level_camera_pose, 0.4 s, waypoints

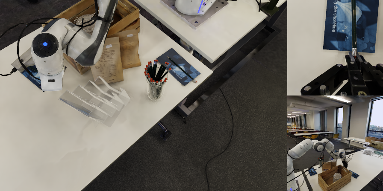R -367 807 473, -29 94 19, 55 1 84, 6. Camera 827, 0 89 46, 100 -1 0
R408702368471594519555501584006

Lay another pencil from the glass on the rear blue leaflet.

R410695368472594519555500584058
